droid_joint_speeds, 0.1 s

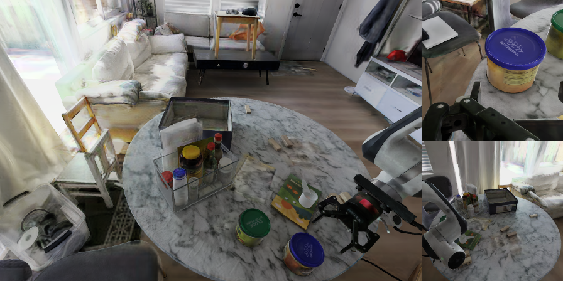R joints -19 23 -11 -143 68 106 9, 374 7 61, 16 89 -43, 99 -17 2, 88. Camera 380 449 609, 58 -51 -63, -62 -78 6

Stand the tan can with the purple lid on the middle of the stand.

[0.01, 0.01, -0.01, 0.00, 0.01, 0.00, -0.01, 0.00]
